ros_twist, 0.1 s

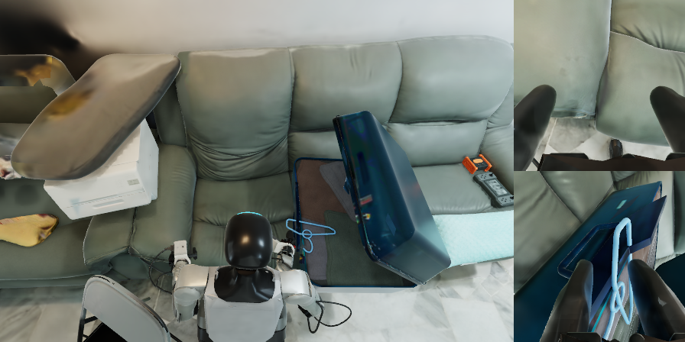R 267 -155 667, 81 -14 -58, 52 -31 80, 29. L 209 286 619, 70 20 -68, 19 -98 -9, 78. Camera -173 -50 1846, 54 3 -84, 3 -100 -1

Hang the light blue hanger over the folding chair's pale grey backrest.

right_twist: {linear: {x: -0.004, y: 0.000, z: 0.001}, angular: {x: 0.00, y: 0.00, z: 0.00}}
right_gripper: {position: 0.030}
left_twist: {linear: {x: 0.000, y: 0.000, z: 0.000}, angular: {x: 0.00, y: 0.00, z: 0.00}}
left_gripper: {position: 0.078}
